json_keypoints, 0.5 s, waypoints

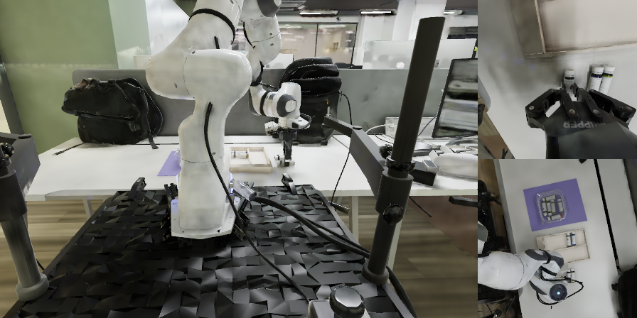R 465 -328 14, 0 0 -100, 99 -13 0, 23. Camera -641 -68 443, 94 -4 -35, -4 -100 0
{"arm": {"points": [465.4, -328.1, 133.9, 444.3, -325.4, 13.9, 486.6, -330.9, 13.9]}}

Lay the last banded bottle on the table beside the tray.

{"arm": {"points": [465.2, -328.6, 135.7, 435.6, -324.8, 15.8, 493.5, -332.5, 15.5]}}
